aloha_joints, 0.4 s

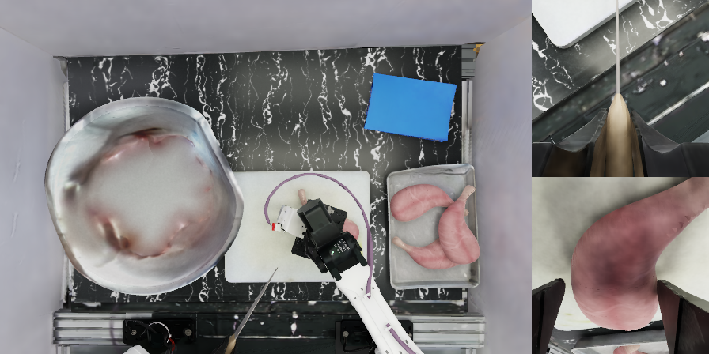R joints 30 108 75 -55 -4 -41, 293 -154 39, 0 7 -100, 95 -32 -2, 87. L joints -111 64 42 -56 -49 -71, 25 91 106, 65 -42 -64, -54 -84 0, 20. Camera 455 0 852, -2 1 -100, 0 -100 -1
[-1.944, 1.121, 0.733, -0.969, -0.856, -1.244, 0.23, 0.518, 1.882, 1.313, -0.961, -0.066, -0.710, 0.99]

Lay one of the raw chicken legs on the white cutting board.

[-1.944, 1.121, 0.733, -0.969, -0.855, -1.244, 0.00, 0.485, 1.855, 1.449, -1.109, -0.098, -0.554, 1.00]
